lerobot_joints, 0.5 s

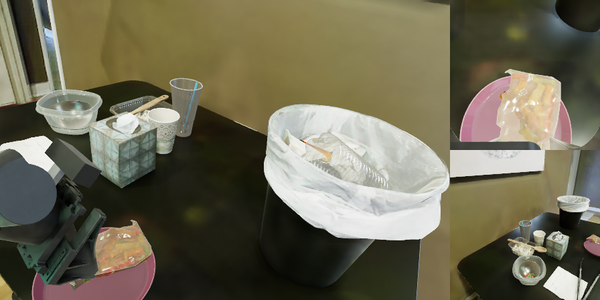R joints -65 79 22 -2 -34 -54, 162 -198 75, 68 -14 -72, -9 -99 12, 57. Camera 55 -490 474, 71 46 -53, 62 -77 15
{"j1.pos": -65.4, "j2.pos": 79.1, "j3.pos": 21.5, "j4.pos": -2.3, "j5.pos": -33.9, "j6.pos": -53.9, "grip.pos": 78}

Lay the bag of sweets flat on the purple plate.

{"j1.pos": -67.8, "j2.pos": 86.5, "j3.pos": 15.9, "j4.pos": 9.0, "j5.pos": -34.8, "j6.pos": -56.1, "grip.pos": 54}
